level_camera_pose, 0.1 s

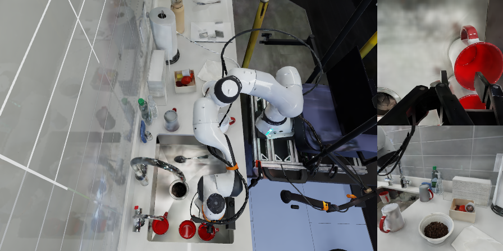R 103 1262 121, 0 100 -7, -7 -7 -99, 38. Camera 1262, 0 89 45, 100 0 0
R526816280500600493493493401038

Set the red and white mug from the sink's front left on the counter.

R525823279500600493493493401038
